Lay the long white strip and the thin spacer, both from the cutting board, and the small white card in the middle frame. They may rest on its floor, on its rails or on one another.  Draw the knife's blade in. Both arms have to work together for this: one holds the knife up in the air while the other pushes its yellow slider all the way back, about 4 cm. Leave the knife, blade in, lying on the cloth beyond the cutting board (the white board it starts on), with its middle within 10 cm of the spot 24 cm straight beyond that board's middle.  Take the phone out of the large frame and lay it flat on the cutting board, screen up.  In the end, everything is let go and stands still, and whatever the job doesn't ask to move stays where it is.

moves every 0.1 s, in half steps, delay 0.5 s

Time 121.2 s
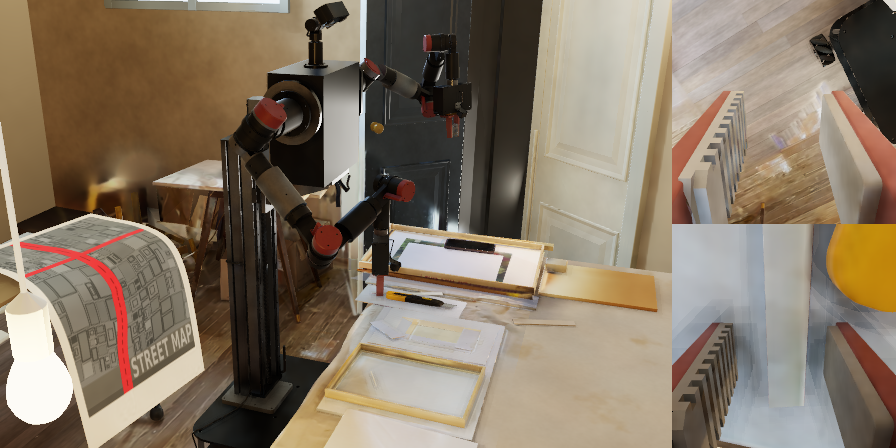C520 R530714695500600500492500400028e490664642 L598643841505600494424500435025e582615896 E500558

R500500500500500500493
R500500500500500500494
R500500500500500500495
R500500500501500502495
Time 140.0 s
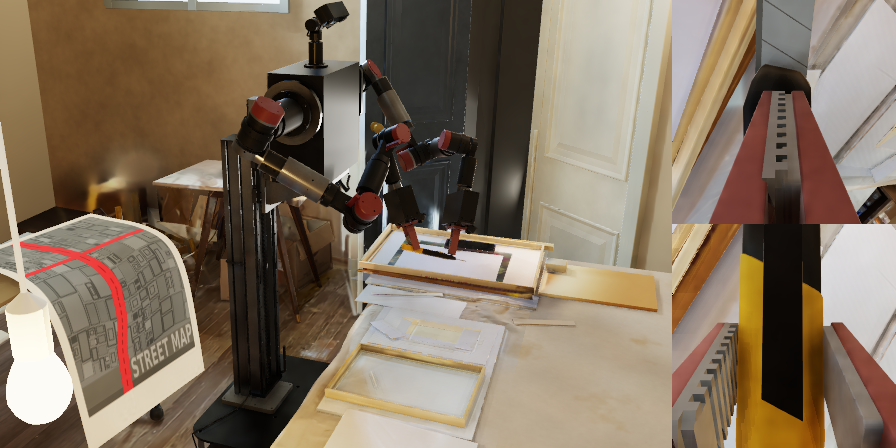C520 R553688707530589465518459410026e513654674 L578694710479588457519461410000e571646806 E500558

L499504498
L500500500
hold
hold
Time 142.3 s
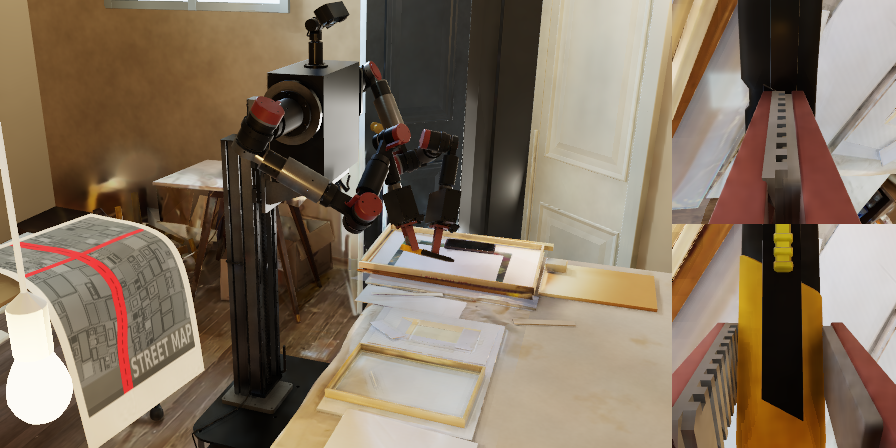C520 R552689707528589465517459410026e513655674 L566692708481588457520461410000e563651804 E500558

L541426530500500500520
L551412534500500500534
L552412536500500500522
L530448519499500498511
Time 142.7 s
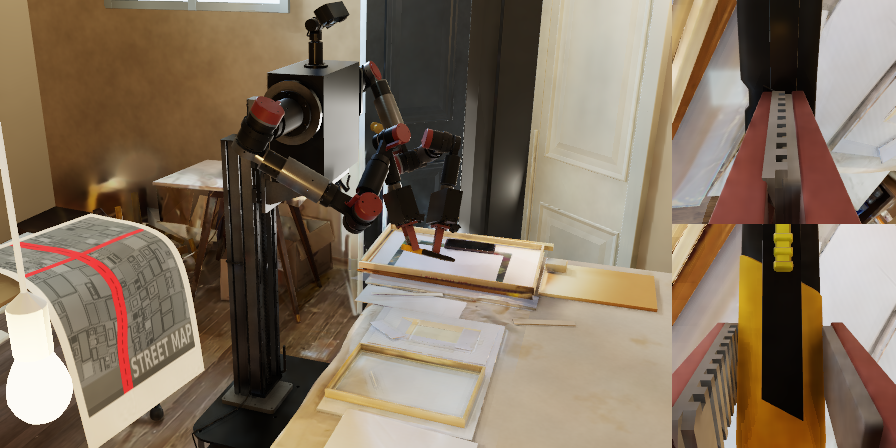C520 R553688707529589465517459410026e513655674 L567692708479588457519461410000e564651804 E500558

L508486504
hold
hold
hold
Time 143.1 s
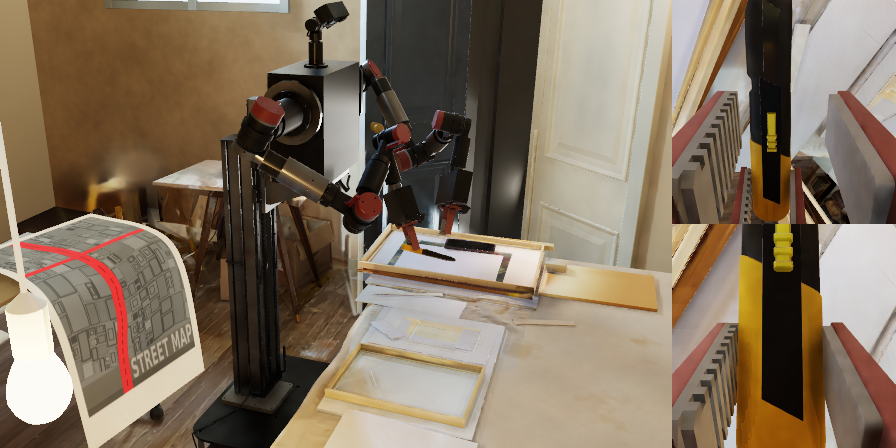C520 R553688707529589465517459410026e513654674 L574678714478588457519461410034e569646804 E500558

L508506504e503498501
L525522514507506495500e508494505
L547542527513512489500e517486506
L571554542516516486500e523482511
L588564559522520483500e529476515
L596566573523522483500e532472516
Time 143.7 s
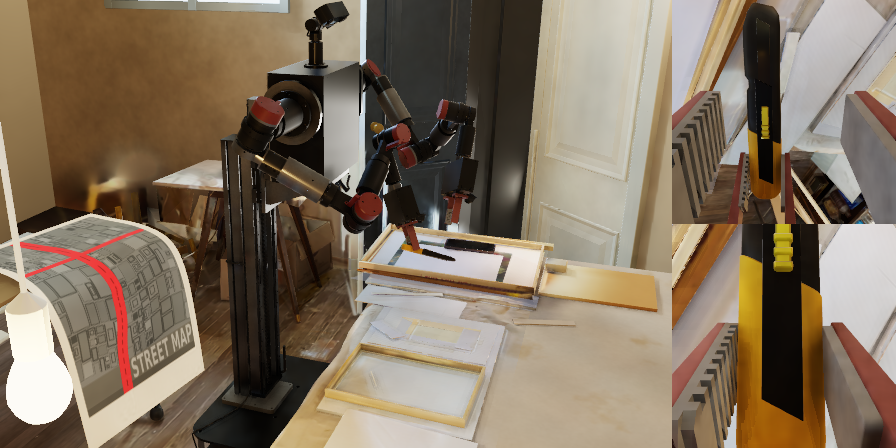C520 R553688707529589465517459410026e513654674 L577673715479588457519460410040e572643805 E500558

L604564589526522484500e532470518
L604558600527522488500e532468518
L599546604524522491500e530466517
L586534598521518494500e526470518
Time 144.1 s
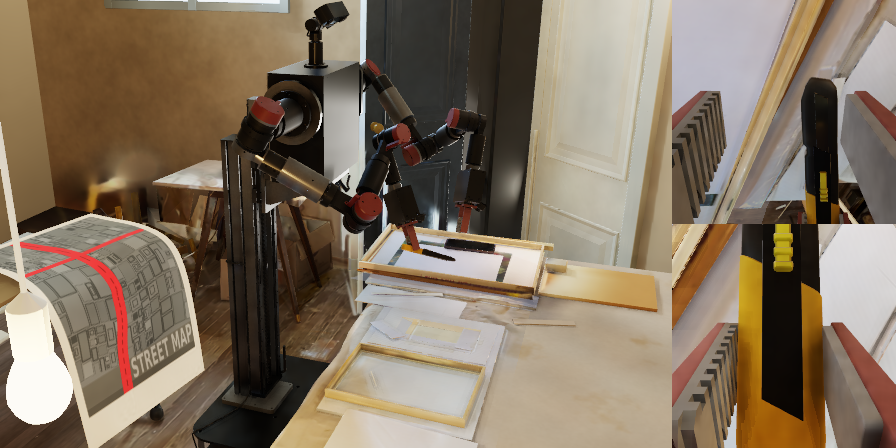C520 R553688707529589465517459410026e513654674 L588684723482593468506469405040e575640806 E500558

L570526589518516497500e522474513
L552514570514512497500e517480511
L531506542508506499500e509488507
L512502515e503494501
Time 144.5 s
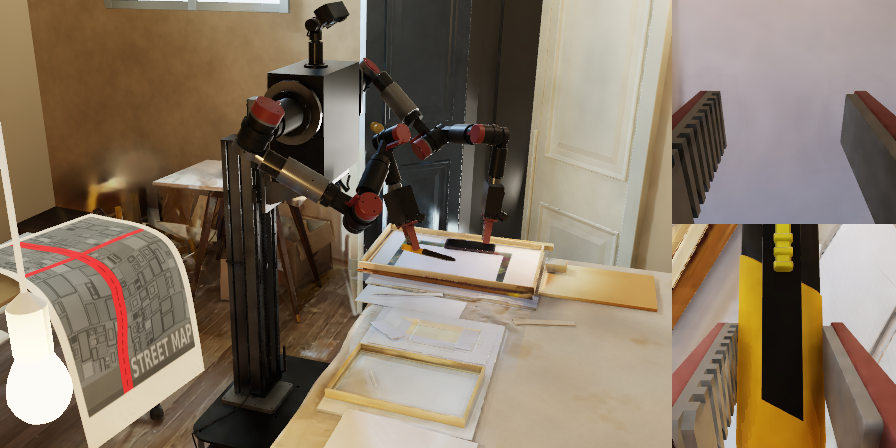C520 R553688707529589465517459410026e513654674 L610697743488599489486488402040e582634810 E500558

hold
hold
hold
hold
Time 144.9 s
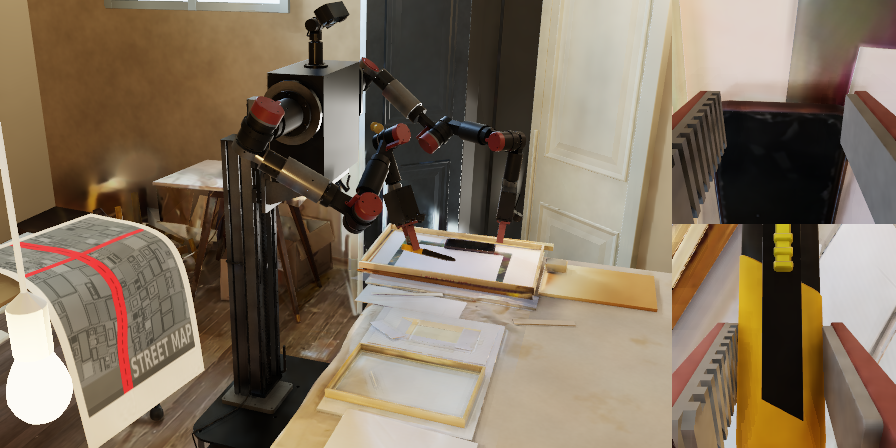C520 R553688707529589465517459410026e513654674 L622702759490600502476500403040e586630813 E500558

R507502502504502499490e497502499
R528504507512504498490e493508498
R555506509521508494490e487514499
R577510505531514491490e478520498
R596514488534518487490e473524495
R607518462532520484490e468526495
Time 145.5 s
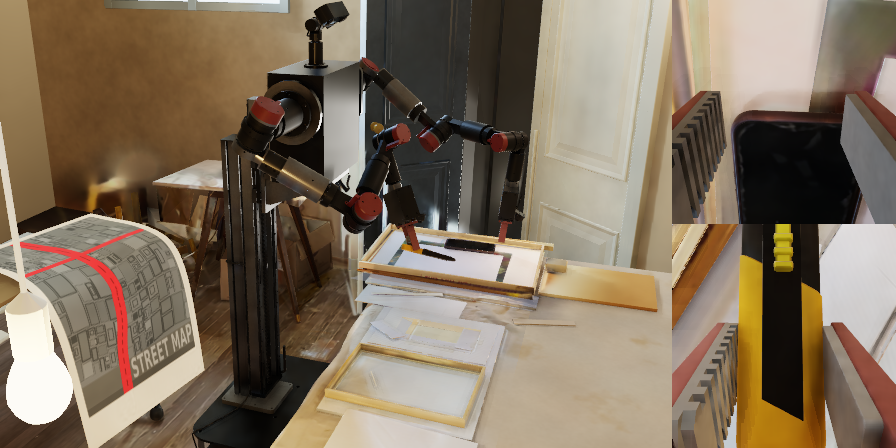C520 R553688707529589465517459410026e513654674 L624702761491599504475501403040e586629813 E500558

R608524434528524483490e466526494
R599534410523528483490e466524496
R584540394517526483490e466524496
R563546383510524488490e468520495
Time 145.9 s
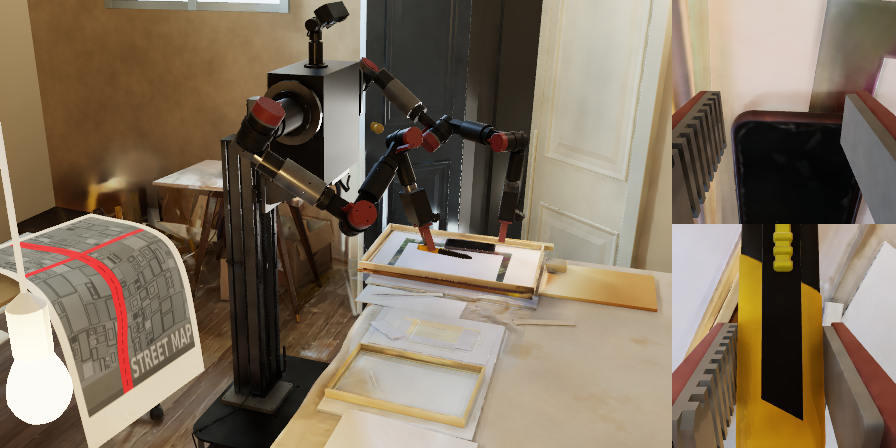C520 R567689709533592480509476403026e509658674 L624702761491599504475501403040e586629813 E500558

R543546388505522490490e474516495
R526538409502518493490e479512495
R510524447501510497490e488508496
R502510482e493504498
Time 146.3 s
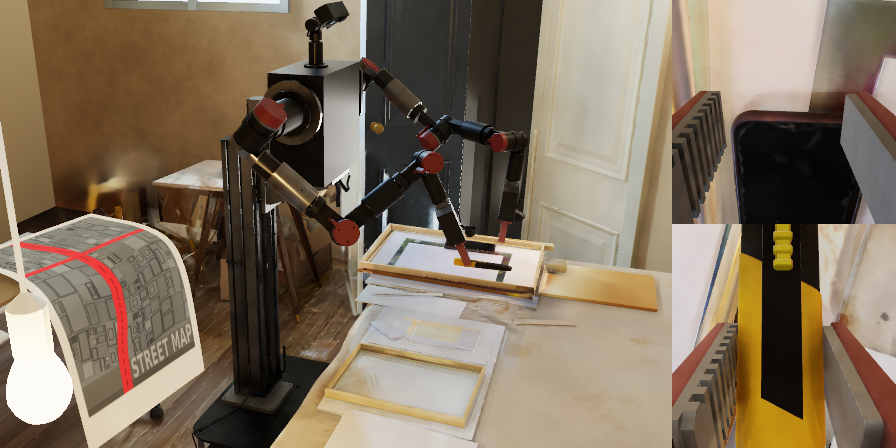C520 R590695693543590491489496401026e503663673 L624702761491599504475501403040e586629813 E500558

hold
hold
hold
hold
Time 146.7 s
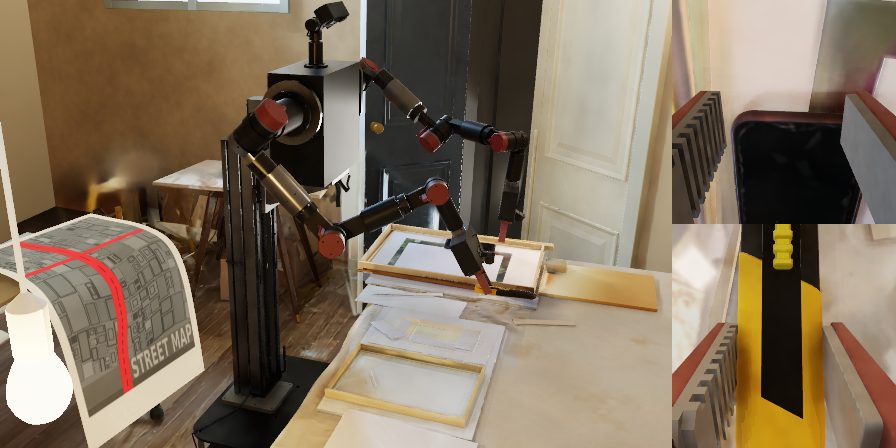C520 R598704672547587488475500403026e498666672 L624702761491599504475501403040e586629813 E500558

R500512500
R500524500
R499528498
R499528498499500498490
R500528500
R498526501
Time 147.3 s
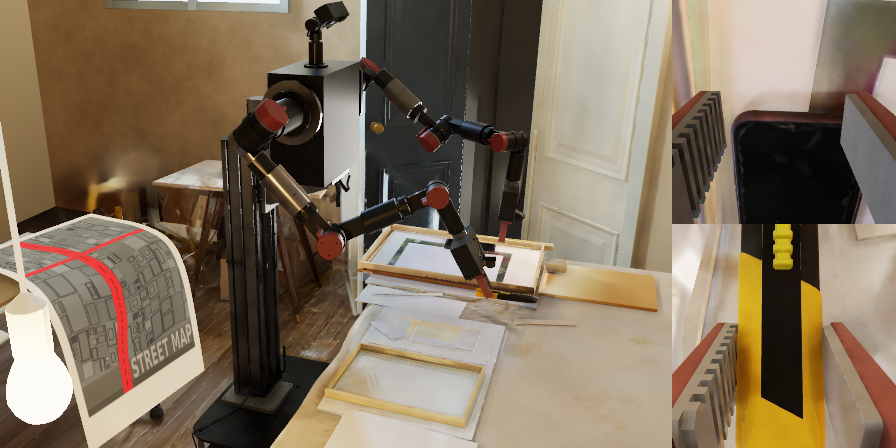C520 R598705671548587487474500403026e497666671 L624702761491599504475501403040e586629813 E500558

R498514501500500500514
R500504500500500500513
R500500500500500500509
hold
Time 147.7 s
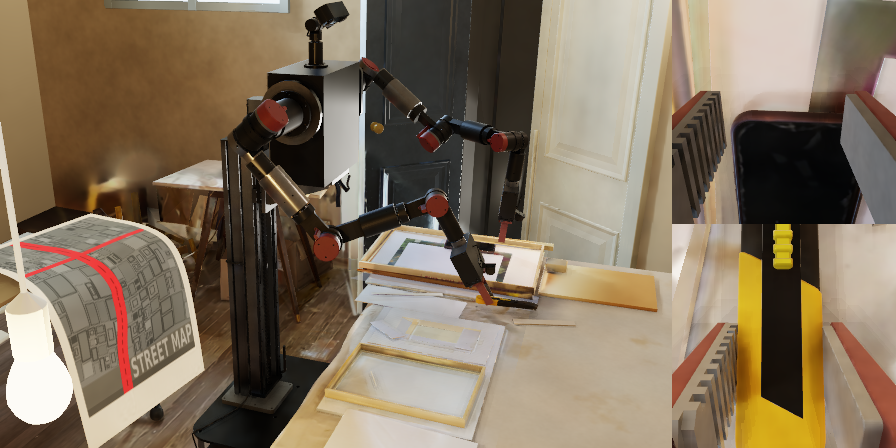C520 R598709671548587488475500403026e495667672 L624702761491599504475501403040e586629813 E500558

hold
hold
R494460502
R487422505
